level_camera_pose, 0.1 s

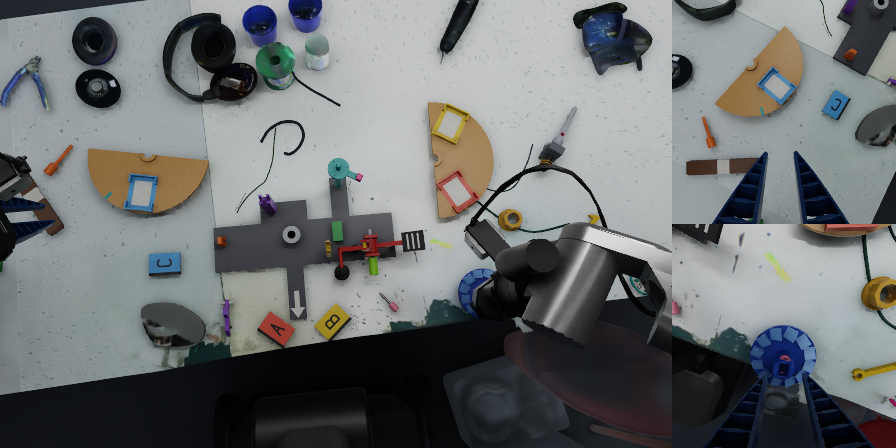R 261 774 17, 1 100 -1, 82 0 57, 35. L -438 681 128, 33 91 24, 59 0 -80, 25. Camera 859, 0 99 17, 100 0 0
R565693254501600499582500557035 L391670282533591524559500420025

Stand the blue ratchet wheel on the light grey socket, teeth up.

R565695254501600499582500557034
